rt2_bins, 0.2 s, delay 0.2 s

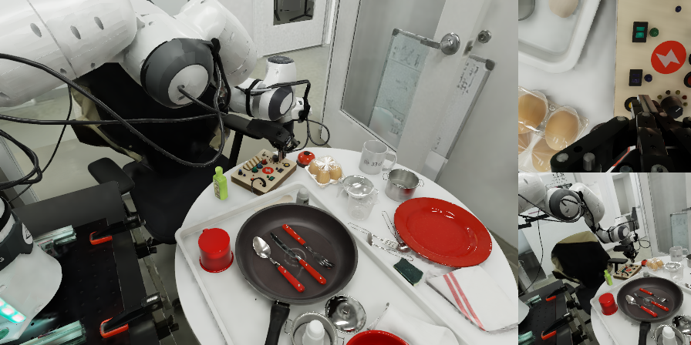R 706 283 92, 10 5 -99, -42 91 0, 0. Camera 213 -458 751, 37 68 -64, 88 -48 0

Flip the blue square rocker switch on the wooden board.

0 121 128 161 128 127 128 101
